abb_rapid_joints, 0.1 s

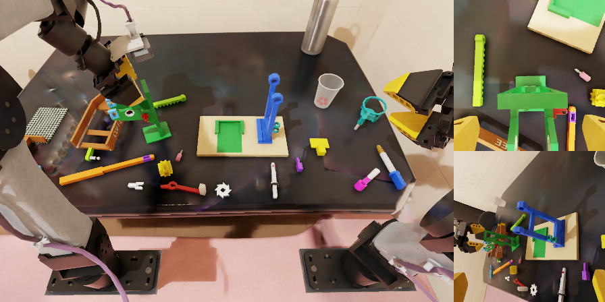R joints -53 70 57 -84 -71 -39, 224 -285 247, 73 60 -33, 12 -58 -80, 92. L joints 7 100 88 -69 28 72, 360 215 172, 19 -45 -87, -93 -38 -1, 73. Camera -81 11 547, 57 -1 -82, -1 -100 0
T_ROB_R: MoveAbsJ [-52.8,69.8,56.7,-84.1,-70.8,-39.3], vmax, fine, tool0;
T_ROB_R: g_MoveTo 92.5;
T_ROB_L: MoveAbsJ [7.1,100.3,87.7,-68.5,28.3,72.5], vmax, fine, tool0;
T_ROB_L: g_MoveTo 72.6;

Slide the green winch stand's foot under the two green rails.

T_ROB_R: MoveAbsJ [-53.1,69.9,57.0,-84.8,-70.5,-40.6], vmax, fine, tool0;
T_ROB_R: g_MoveTo 92.6;
T_ROB_L: MoveAbsJ [6.9,100.3,87.0,-66.7,28.2,71.7], vmax, fine, tool0;
T_ROB_L: g_MoveTo 72.2;
